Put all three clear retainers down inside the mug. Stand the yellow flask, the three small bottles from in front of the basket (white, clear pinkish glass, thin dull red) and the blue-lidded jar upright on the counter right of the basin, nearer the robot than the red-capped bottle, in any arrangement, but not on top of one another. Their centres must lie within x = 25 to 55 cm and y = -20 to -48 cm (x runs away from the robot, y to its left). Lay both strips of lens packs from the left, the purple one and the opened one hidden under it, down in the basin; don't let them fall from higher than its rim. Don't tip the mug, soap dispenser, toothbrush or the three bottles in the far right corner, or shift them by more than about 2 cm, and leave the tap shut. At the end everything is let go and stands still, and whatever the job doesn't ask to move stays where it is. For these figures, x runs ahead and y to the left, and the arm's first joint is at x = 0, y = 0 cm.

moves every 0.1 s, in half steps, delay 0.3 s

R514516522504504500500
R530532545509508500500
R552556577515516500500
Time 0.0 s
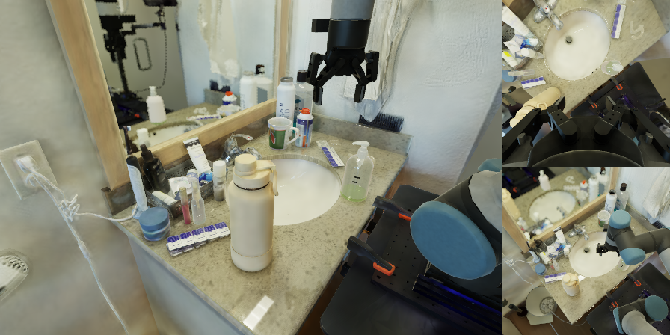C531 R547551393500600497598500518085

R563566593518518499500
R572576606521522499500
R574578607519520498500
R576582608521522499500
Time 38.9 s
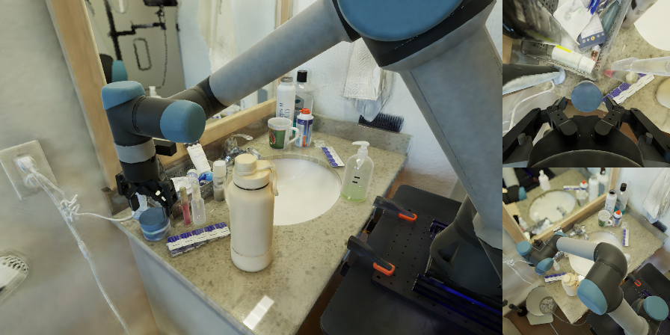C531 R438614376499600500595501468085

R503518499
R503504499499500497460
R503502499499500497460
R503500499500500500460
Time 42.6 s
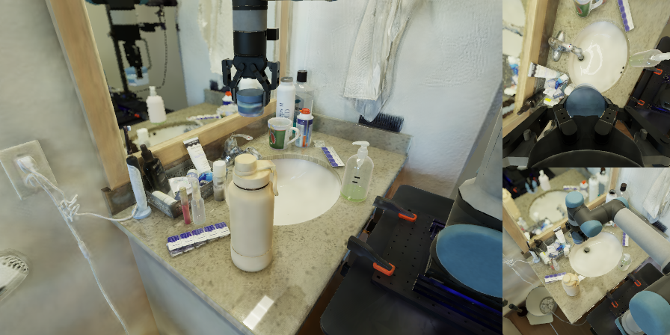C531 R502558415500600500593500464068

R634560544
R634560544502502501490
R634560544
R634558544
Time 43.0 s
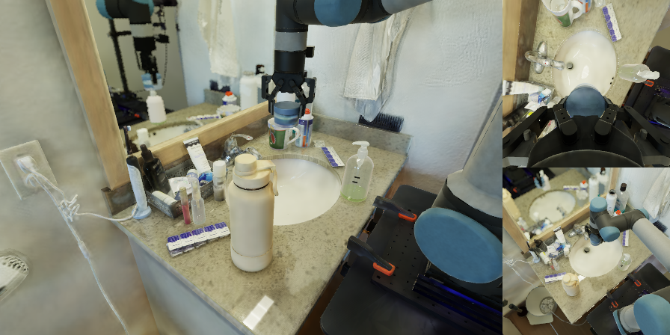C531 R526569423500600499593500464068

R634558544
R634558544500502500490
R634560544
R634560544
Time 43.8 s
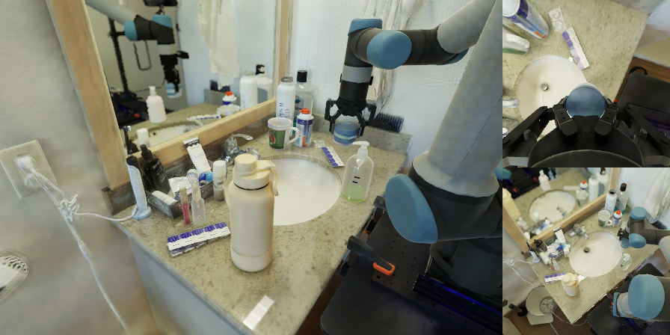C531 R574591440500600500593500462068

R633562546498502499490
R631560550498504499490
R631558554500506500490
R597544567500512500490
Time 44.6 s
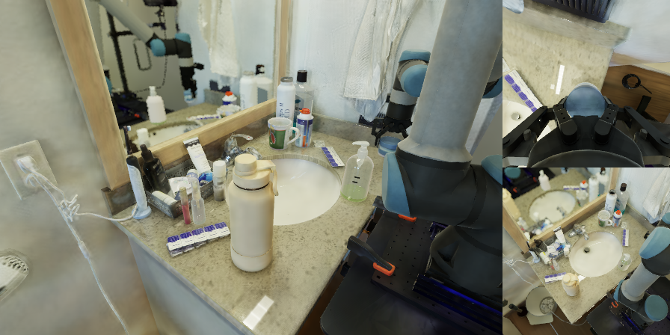C531 R618612458500600500590500456068

R501516503
hold
hold
R502510501
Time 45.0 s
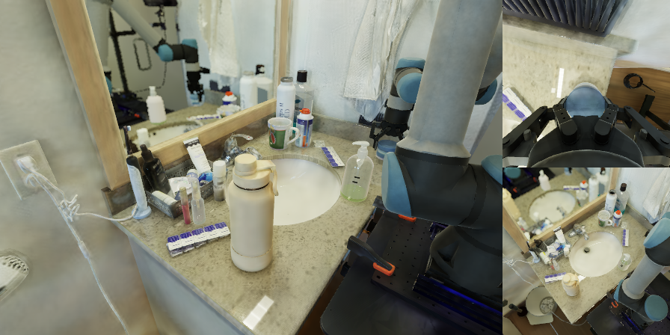C531 R620618464500600500588500453068

R502518501
R500522500
R501522498
R501514498
R500508500
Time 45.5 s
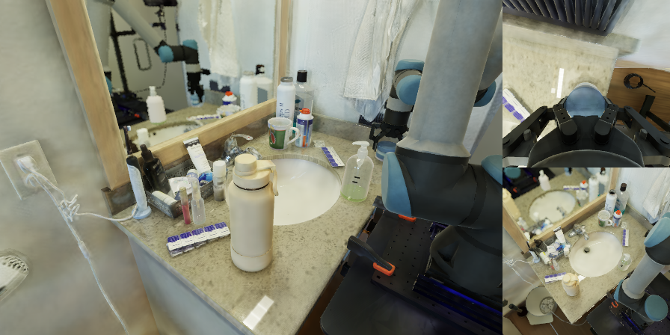C531 R621620464500600500588500453068

R500502500500500500517
R501502498500500500517
R501500498500500500517
R501500498500500500513
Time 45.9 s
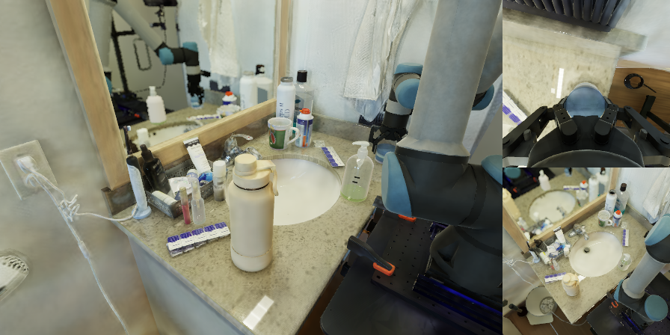C531 R621622464500600500588500453068

hold
hold
hold
R500470500
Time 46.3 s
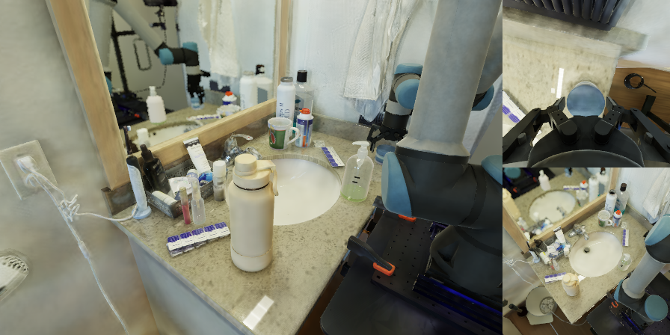C531 R621622464500600500588500453085

R500442500
R496410494
R492402485
R472398456
R454400432
R416422424500500500496
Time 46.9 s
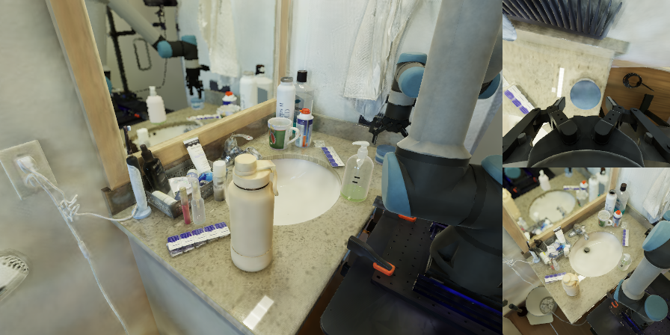C531 R620611463500600500588500453085

R392440432
R368466447500500500492
R362476456
R356490464500500500493
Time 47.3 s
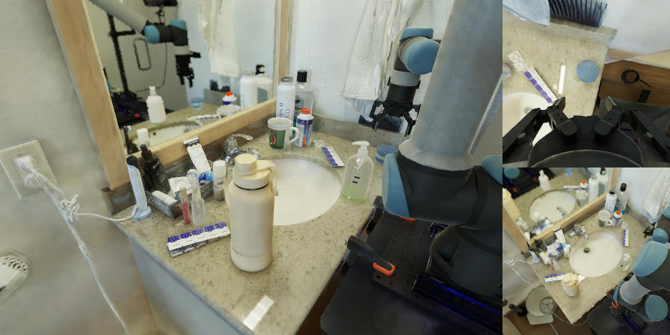C531 R610595452500600500588500452083

R355494466
R355498470500500500495
R354498472
R353500474500500500495
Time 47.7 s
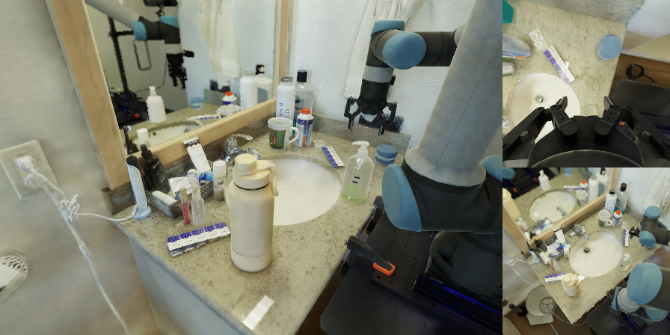C531 R585591444500600500588500452075

R353500474
R354498472500500500495
R355498470
R355496466500500500495
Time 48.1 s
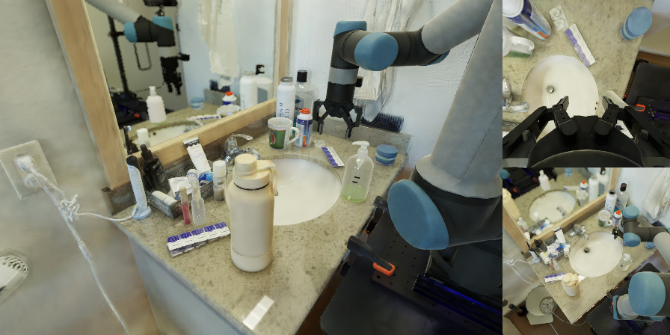C531 R559591439500600500588500452070

R356496464
R358492458500500500495
R357492456
R359490452500500500495
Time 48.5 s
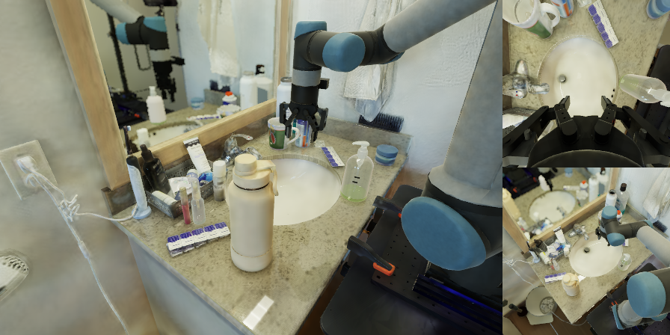C531 R533590433500600500588500452065

R360490450
R362488447
R362488445
R376496449
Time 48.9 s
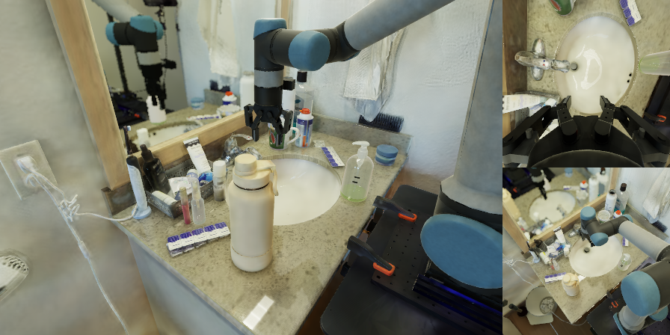C531 R507589425500600500588500452060

R391504454
R428524469
R454538481
R481532493
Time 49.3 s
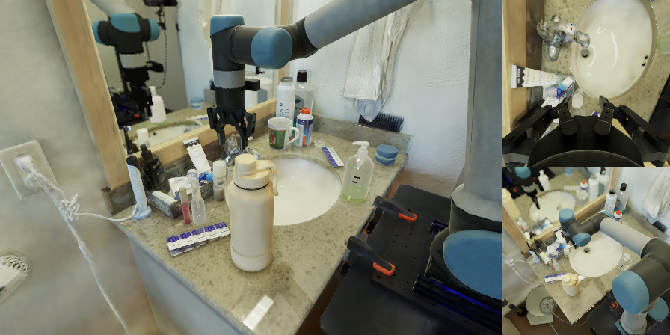C531 R484587415500600500588500452058

R491516496
hold
hold
hold
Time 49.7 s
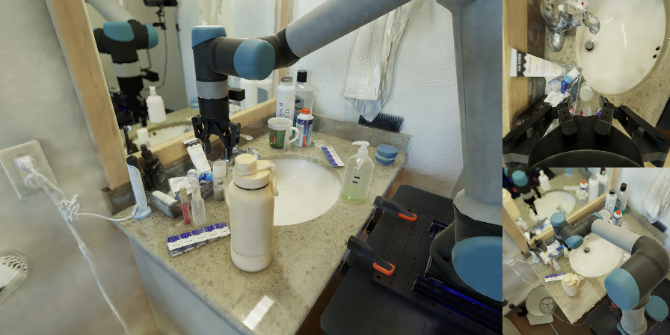C531 R476592412500600500588500452058

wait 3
R500510500
R500520500
R502538501
R502550501
R503554499
R503552499
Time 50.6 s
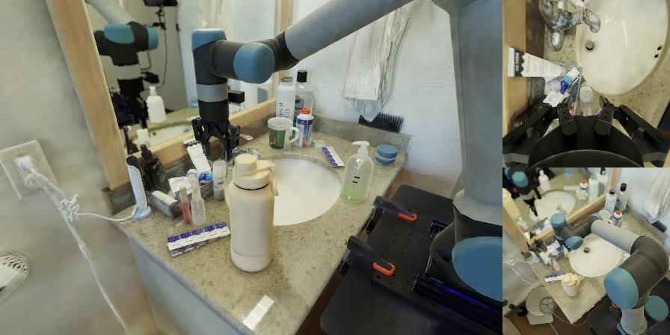C531 R476594412500600500588500452058

R503532499
R502516501
R503502499500500500460
R503502499500500500460
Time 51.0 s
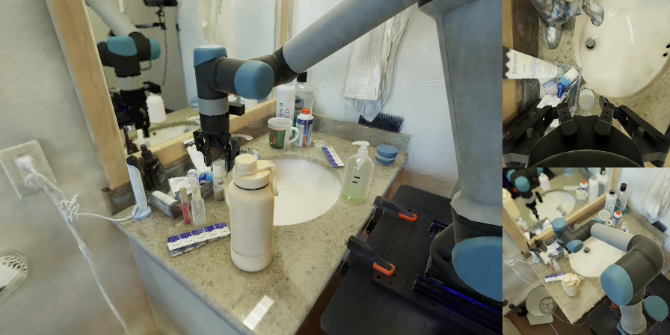C531 R476603412500600500588500452058

R503500499500500500460
R500498500500500500460
R500498500500500500468
R500498500500500500468
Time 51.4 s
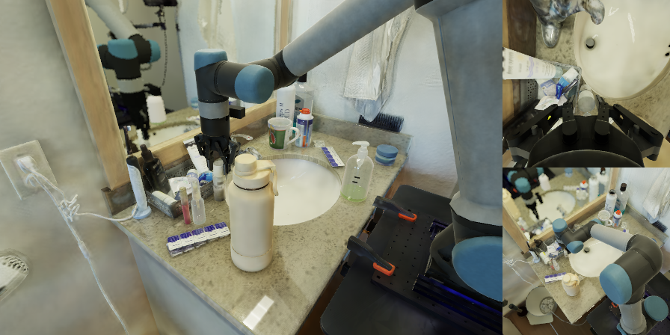C531 R476604412500600500588500452037

R500498500500500500468
hold
R510474493
R519450487
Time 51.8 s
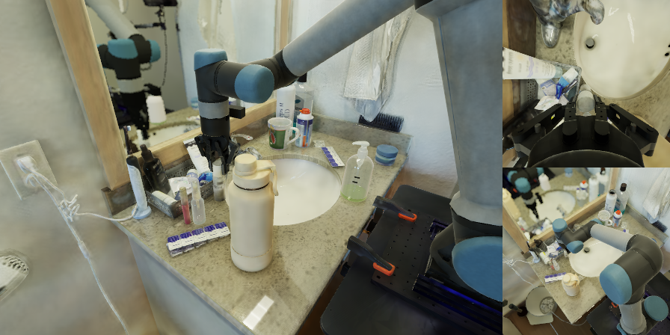C531 R476604412500600500588500452032

R545438494500506500490
R563446507500512500490
R594474535500522500490
R612498554500530500490
R630514567500530500490
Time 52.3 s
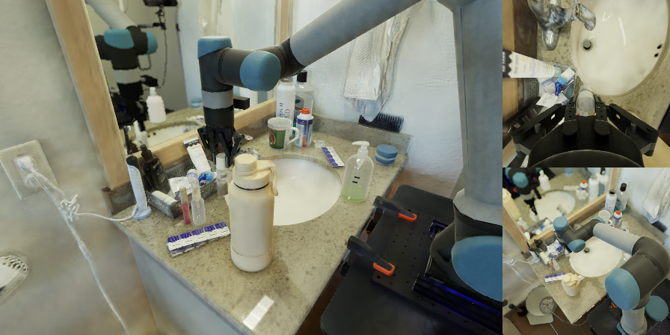C531 R481596411500600500587500451032

R630512567500528500490
R633508564500532500490
R632506563500540500490
R634506562500542500490
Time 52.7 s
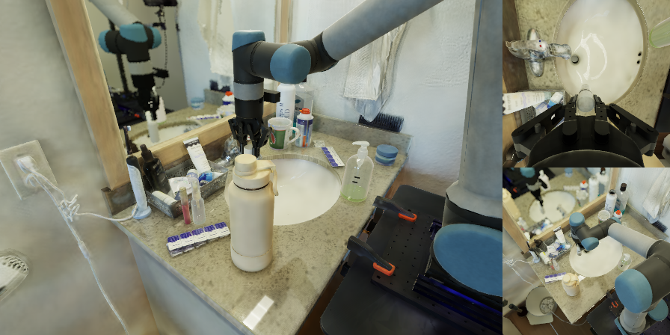C531 R501595420500600500578500437032

R632506561500540500490
R633506560500538500490
R633504560500538500490
R635504561500538500490
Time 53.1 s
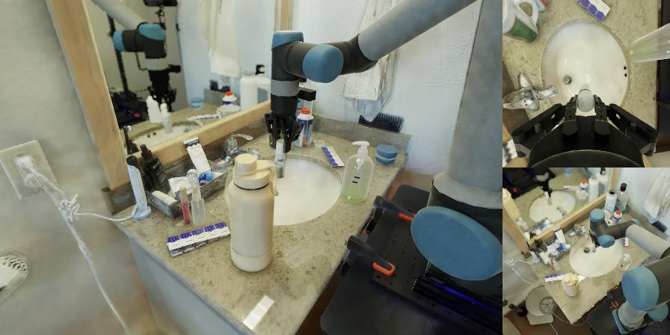C531 R525596432500600500561500421032

R635502561500538500490
R633500560500540500490
R633498560500542500490
R633494560500528500490
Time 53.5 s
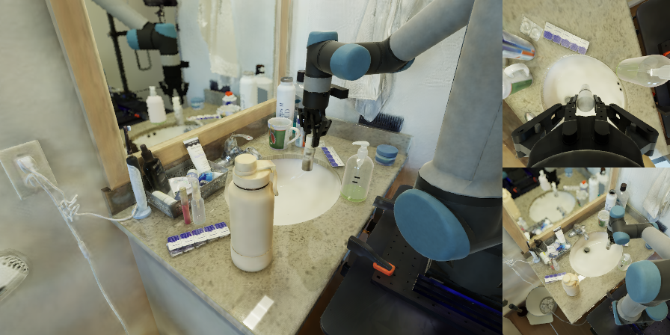C531 R549597443500600500540500408032

R633492560500512500490
R632482561
R631478561
R612488552
